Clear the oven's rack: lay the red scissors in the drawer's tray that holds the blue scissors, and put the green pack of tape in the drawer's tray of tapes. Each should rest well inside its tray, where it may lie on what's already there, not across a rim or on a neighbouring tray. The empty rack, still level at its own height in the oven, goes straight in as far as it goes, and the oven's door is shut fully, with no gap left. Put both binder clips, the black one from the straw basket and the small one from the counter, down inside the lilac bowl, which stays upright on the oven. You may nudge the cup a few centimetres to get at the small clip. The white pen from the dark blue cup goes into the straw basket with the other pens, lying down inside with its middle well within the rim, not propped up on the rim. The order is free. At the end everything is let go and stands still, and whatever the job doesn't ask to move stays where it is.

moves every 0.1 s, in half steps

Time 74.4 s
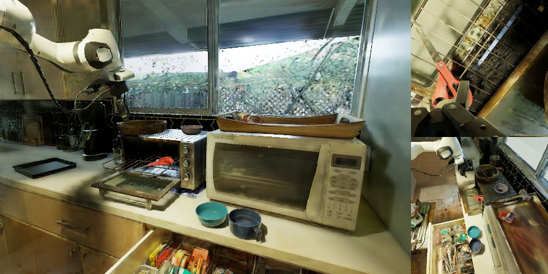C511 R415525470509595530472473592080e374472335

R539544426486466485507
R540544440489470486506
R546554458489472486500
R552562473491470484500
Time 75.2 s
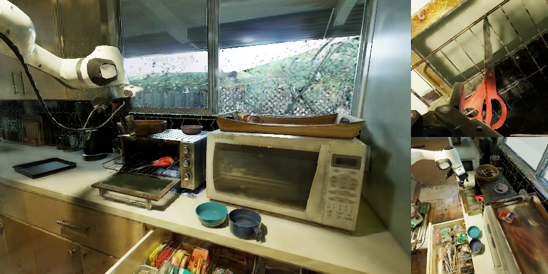C511 R423545456510597521443488582087e374470330

R550544517496482485500
R547534520498486487500
R541522522500490487500
R540516523502492489500
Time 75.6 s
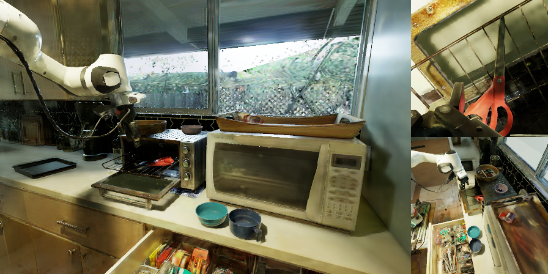C511 R426551455511598519438492578087e375471332

R538512521502492489500
R538512521502492489500
R538514521502494489500
R538514521500494490500
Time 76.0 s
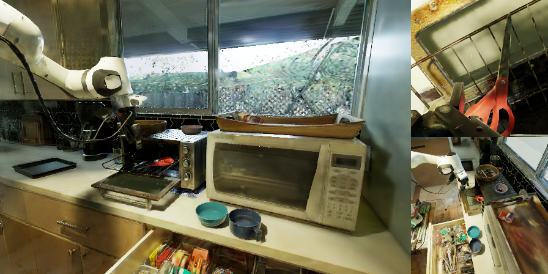C511 R427553455511598519435493575087e375471332

R538516521500494490500
R537510522500496490500
R535504524502498489500
R531500524503498490500
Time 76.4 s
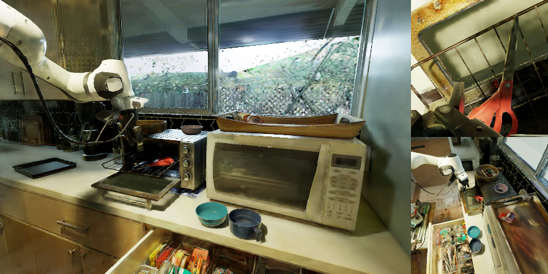C511 R428555455512598518433494574087e375471333

R529496526503498490500
R528496524503498490500
R528496524504500492500
R524498522502500493500
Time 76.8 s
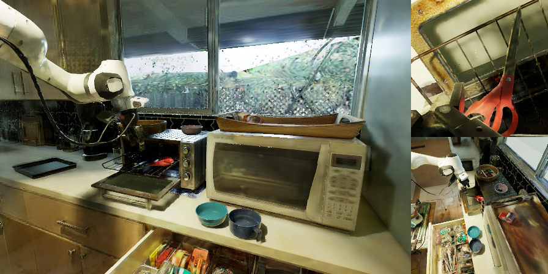C511 R430555456514597519432495574087e376471334

R518498517
R512496513
R507496510
R502496506
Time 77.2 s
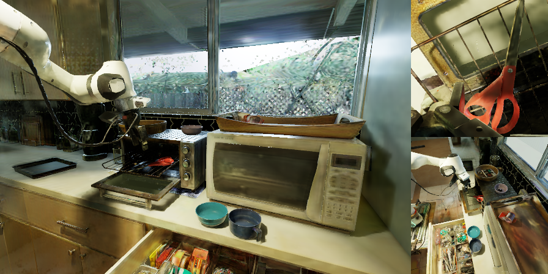C511 R432555458516597520432496573087e376472335

hold
hold
R496500495
R496500495
R496500495
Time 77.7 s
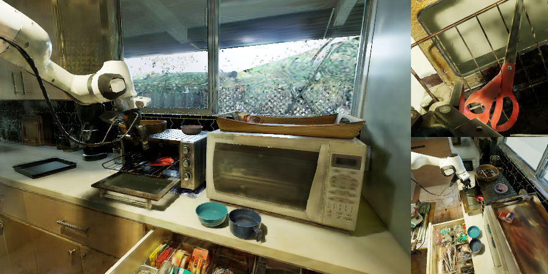C511 R433554458516597520432496574087e376472336

R496500495
R496500495
R496500495
R496500495
R496500495
R496500495
R498500497
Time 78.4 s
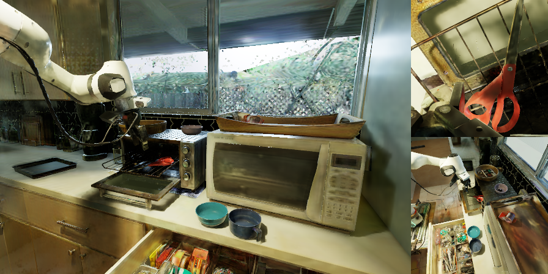C511 R432555458516597519433496574087e376472336

R498498497
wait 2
R503516510500502500484
R508536521500504500484
R512558533501506502463
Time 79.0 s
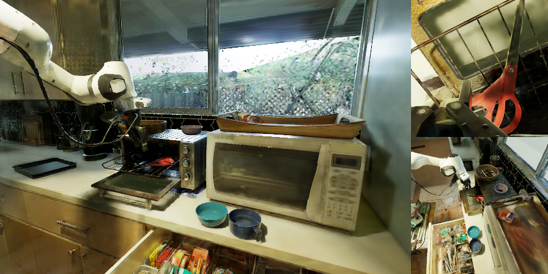C511 R433556458516597518434496575073e377472337

R518574544501506502472
R520574550503506500477
R520560547503504500482
R520548543504504499489
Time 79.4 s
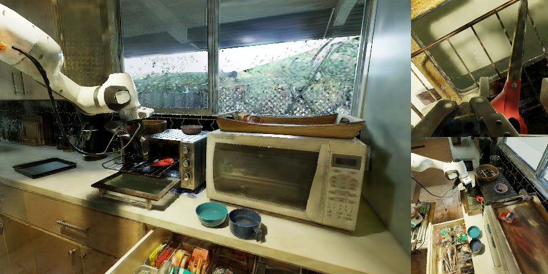C511 R433566461515597517436497577048e379474342

R519536538
R518530534
R517528530
R516520525
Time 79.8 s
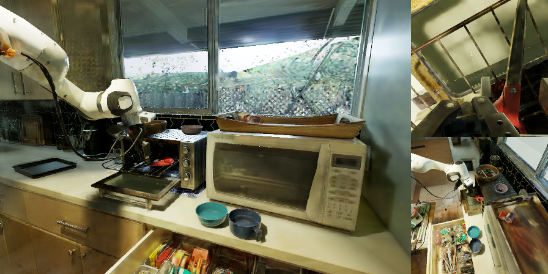C511 R434570463515597517436496577046e380476345

R516520525
R517520522
R518522524
R518524524
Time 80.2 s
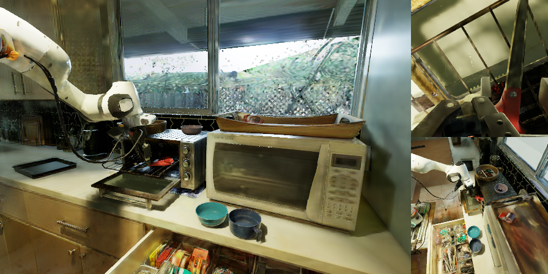C511 R434572464515597517436496577046e380476346

R518520521
R517516520
R516510518
R516506518
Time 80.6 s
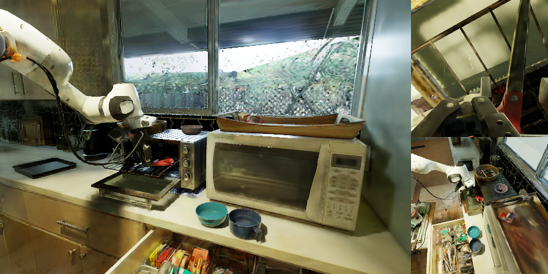C511 R435574464515597517436496577046e381477347

R516506518
R516504518
R514506515
R510506510502500499460
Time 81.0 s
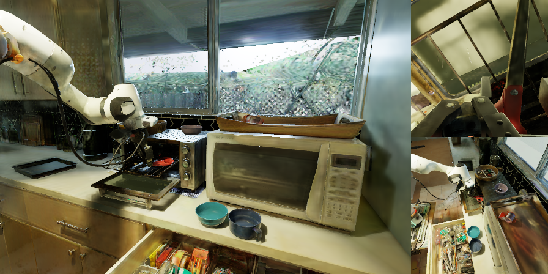C511 R436574466516597518437495577045e381477348

R505504506502500499460
R502500503500500500460
R500498500500500500466
R499496498500500500475
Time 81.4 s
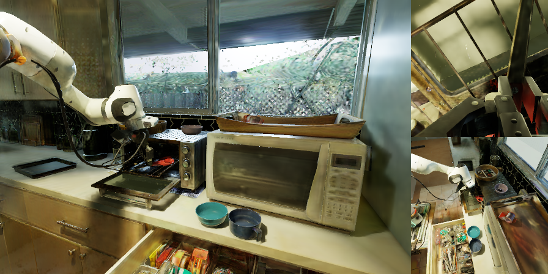C511 R437574467516597519437495577016e382478349

R498500497498500501484
R496502495498500501484
R496500495498500501484
R496500495
R496500495
R496500495
R496500495
R496500495
R496500495
R496500495
R496500495
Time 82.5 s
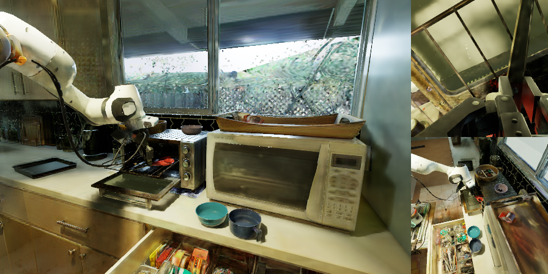C511 R437574467516597519437495577016e382478349

R496500495
R498500497
hold
hold
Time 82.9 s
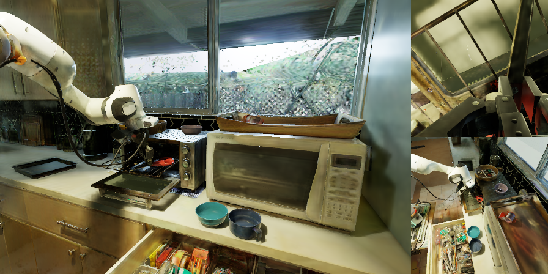C511 R437574467516597518437496577016e382478349

hold
R496478491
R494456485
R482430456
R471408432
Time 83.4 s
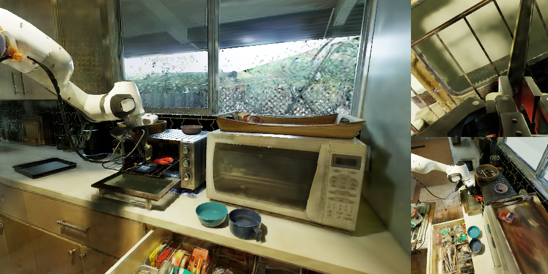C511 R436570464515597517437497578016e380476346

R472420409503498498490
R472444393505496496490
R478468387505494496490
R486486411505494496490
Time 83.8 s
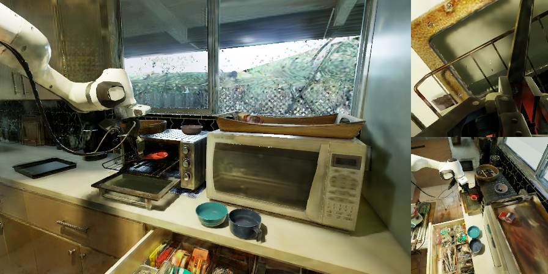C511 R432562450515597517437496578016e376471333

R510496420506490495490
R532498426508486494490
R551500424510484493490
R547498442510486493490
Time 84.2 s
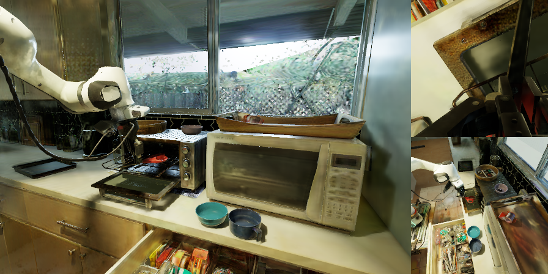C511 R436563438515597516434498575016e373470324

R548498444511486494490
R549498446511486494490
R556498441512484493490
R547496452512486493490
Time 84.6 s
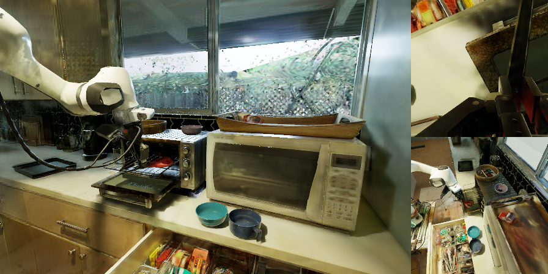C511 R443565429515597518430497571016e373469319

R548498451512486493490
R550502447512484493490
R557506440512482493490
R550502453511486492490
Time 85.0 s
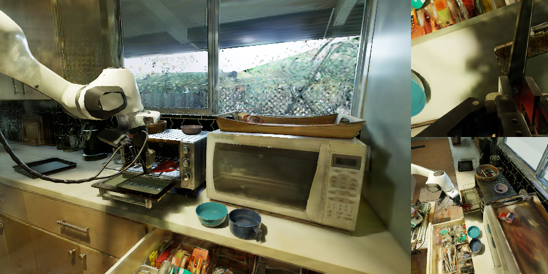C511 R450567420514597521426497567016e373469315

R551506452511486492490
R551508452511486492490
R558514444511484492490
R549510456511486492490
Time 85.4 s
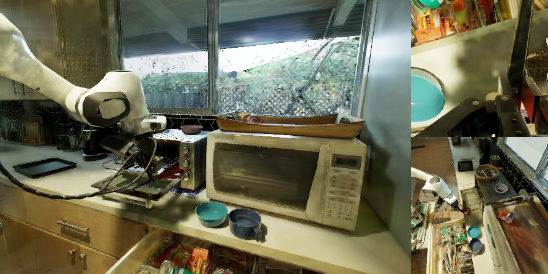C511 R457570411514596523422496562016e373469312

R551514452511486492490
R551516452512486489490
R558522444512484489490
R549516456510488490490
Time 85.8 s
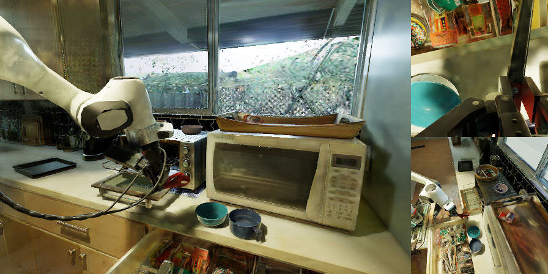C511 R463575402513596526418496558016e374469310

R551520454510488490490
R554524455510486490490
R562530449510486487490
R554526459509488488490
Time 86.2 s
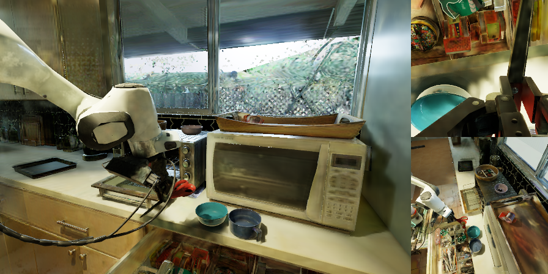C511 R469579393512595529415495553016e376469309

R557530460508488487490
R558534461508486487490
R566540455508486487490
R560532463505490486490
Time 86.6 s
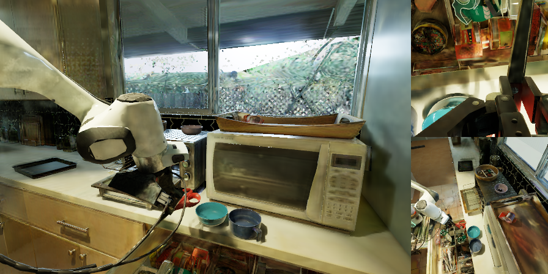C511 R474585386511594533412494547016e379470309

R566534458502490486490
R566534455502488486490
R576540448504486485490
R572530456502490486490
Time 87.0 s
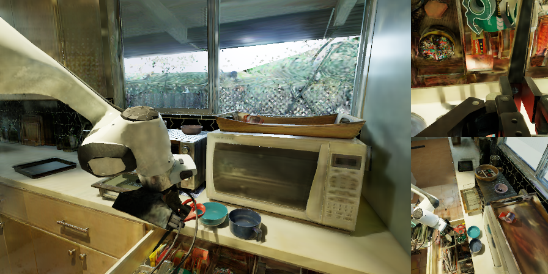C511 R479592378510592537409493542016e382470312

R578530454501490484490
R581534452498490484490
R584542445498488484490
R574534452495490486490
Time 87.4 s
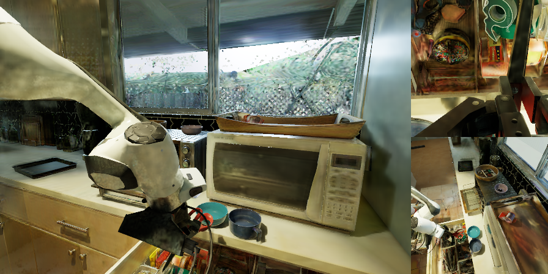C511 R485597371511591541408494538016e386471320

R572544453493490488490
R574552455494488489490
R577564450494488489490
R571556452493490490490
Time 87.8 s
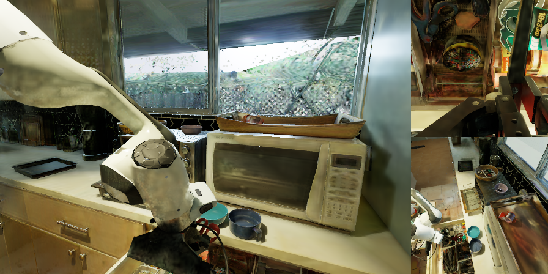C511 R491604366511590543406496533016e391474331

R568568457491492492490
R563578468492494493490
R561590472494494492490
R555576474492496493490
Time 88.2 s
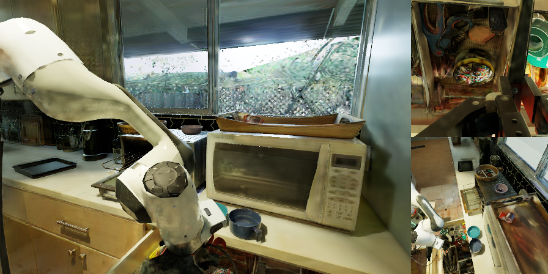C511 R495614363511590542405498531016e398480342

R552584479494496495490
R549588488494498495490
R549596496495498494490
R544582492495498494490
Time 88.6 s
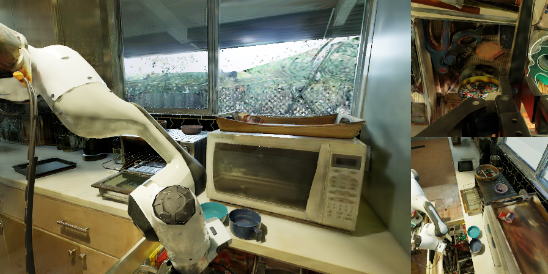C511 R498625363511590542405498530016e405487350

R549578508495498496490
R554574525496500495490
R561574542496500495490
R553560530496500495490
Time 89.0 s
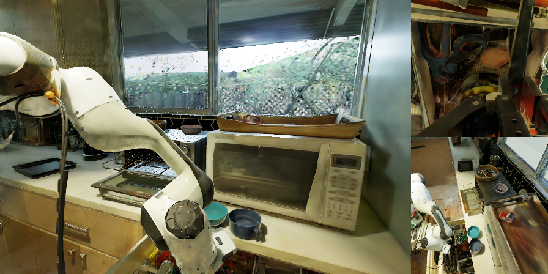C511 R502634369511590542404498529016e410495356

R553552538496500495490
R556544548496502495490
R560536560496502495490
R554530549496504495490
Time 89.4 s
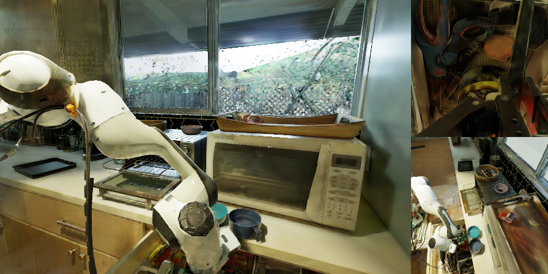C511 R505639378510590542404498527016e413501360

R551534542496506495490
R548536531496506495490
R545536524496506495490
R544534519495508496490
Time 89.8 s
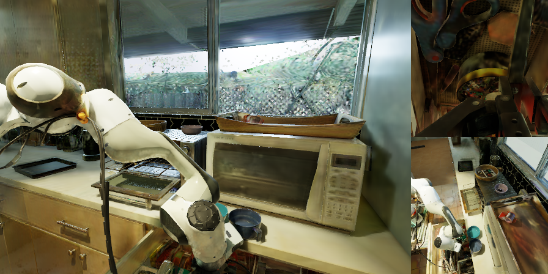C511 R508642386510590542404498526016e415505363

R542530513495508496490
R538524504496508495490
R537522500495506494490
R535522496495506494490
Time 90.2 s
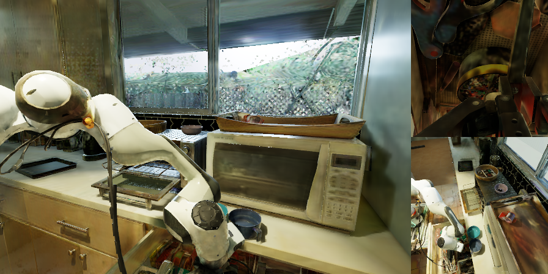C511 R510644389509590542404498526016e416508365

R535522496495508494490
R534524499496508495490
R534526499496508495490
R532522496496508495490
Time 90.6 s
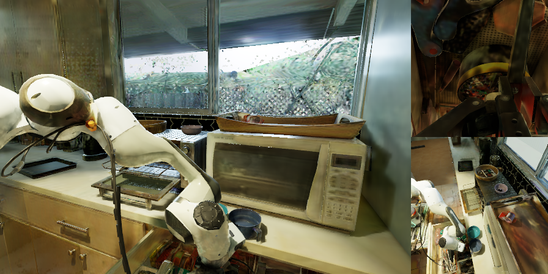C511 R510646391509590542404498526016e416510366

R531520492496508495490
R530516487495508494490
R529512486497508492490
R529512486498508494490
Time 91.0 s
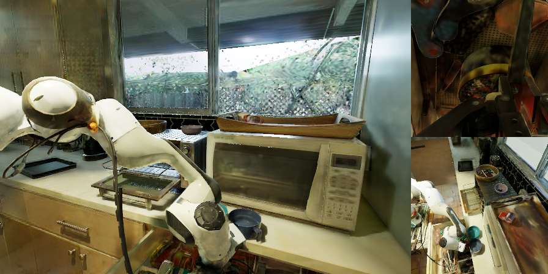C511 R511647391510590541404498527016e417511366

R528510487498506494534
R523510488496504495534
R516508491498504497534
R508506497499502498526
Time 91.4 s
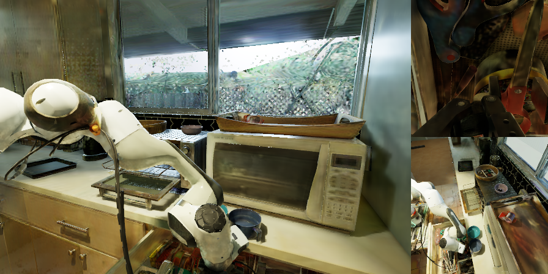C511 R514648389513591540404500530037e418512366

R500504500500500500517
R497502502500500500509
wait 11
R496476495
R494456489
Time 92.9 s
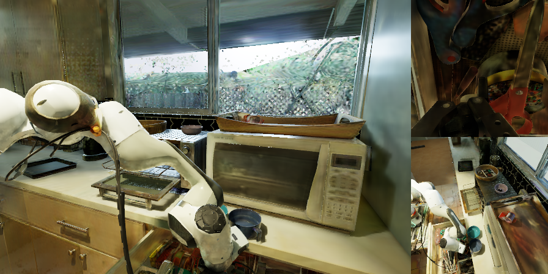C511 R515648389513591540405501530050e418512365

R491412482
R484376475
R463348478
R444336485500498507500
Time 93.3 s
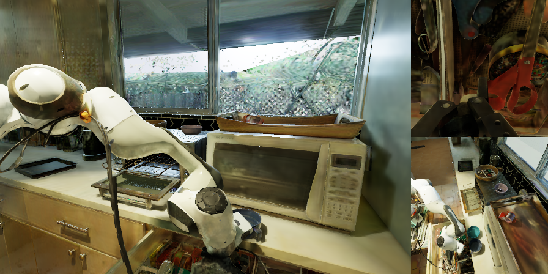C511 R517633387516591539405504530050e414504362

R401352504502496513494
R368376521504496519494
R380420520505496516490
R382446519503496518495
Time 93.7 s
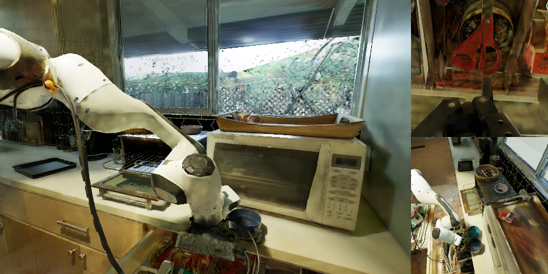C511 R506616390512591540404500529042e403490355

R390458513502496516500
R391460512499498516500
R413466508501498512500
R414460512501498512495
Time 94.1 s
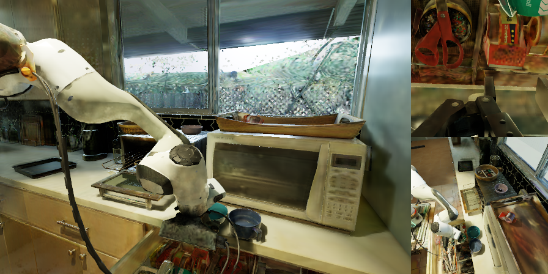C511 R494612394506591541404494527040e397483350

R411456512501498512495
R404452515501498512500
R420460510502498509500
R416458511502498509500
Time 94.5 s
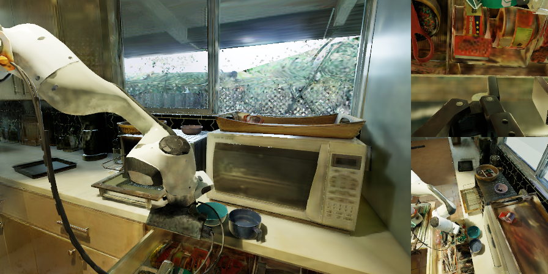C511 R484607398502591542404490526035e392479344

R411458512500498510500
R404454515500498510500
R420460510502498509500
R418458514502498509493
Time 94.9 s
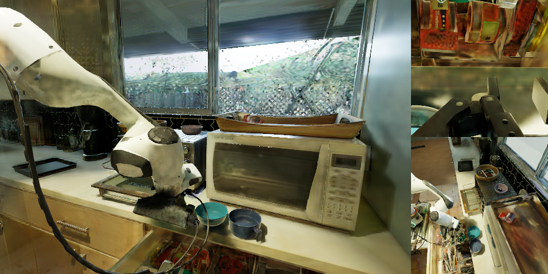C511 R474602402498591542404486525035e388475337

R416458515501498512493
R408456521501498512494
R423464518502498509500
R421462522502498509500
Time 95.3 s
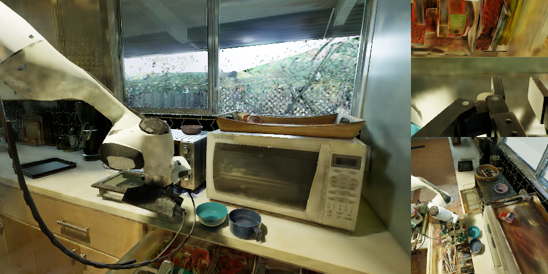C511 R464597406493590543405482524028e385472329

R421462524502498509500
R413460530500498510500
R430466523500498507500
R426466525500498507500
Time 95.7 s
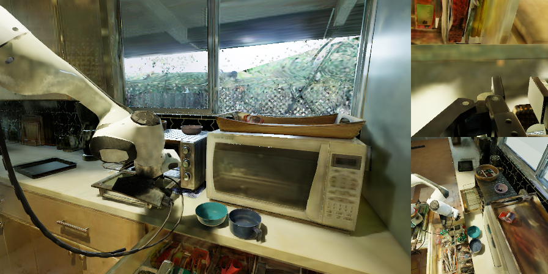C511 R454592412490590543405478523028e382471323

R426464528499498508500
R418462534500498510500
R432470526499498508500
R430468527500498510500
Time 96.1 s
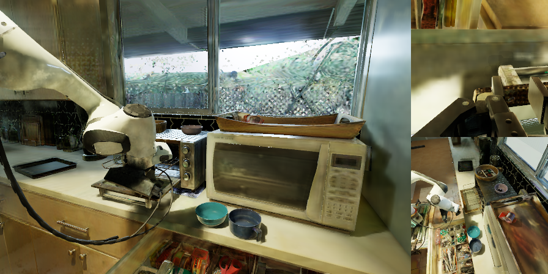C511 R446587418487589544406475523028e380470319

R428468527498498511500
R420464533497496512500
R431470522496496511500
R431468524496496511500
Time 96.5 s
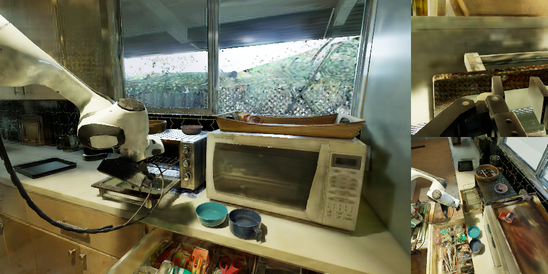C511 R437583424484588545407471522028e379470317

R428466527497496512500
R422462533497496512500
R436468525497496510500
R437466530497496510500
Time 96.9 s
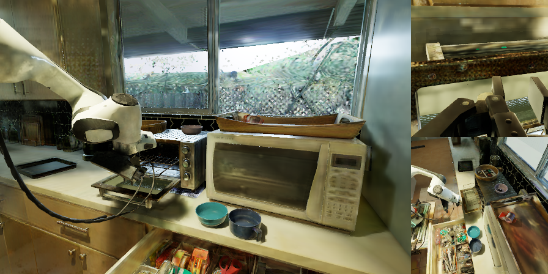C511 R427578430480587545408468521028e377469316

R435464534497496512500
R427460540495494514500
R443468530496496511500
R450488540497496510500
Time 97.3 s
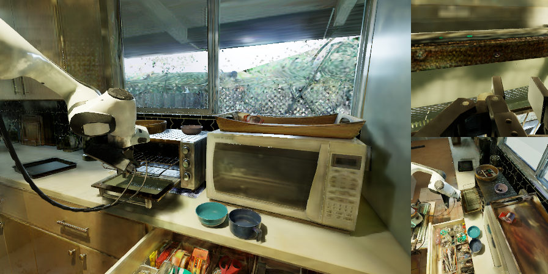C511 R419574436476586545408465519028e377469316

R460504543497498510500
R465514544496498511500
R481528542496498508500
R493536538495498506500
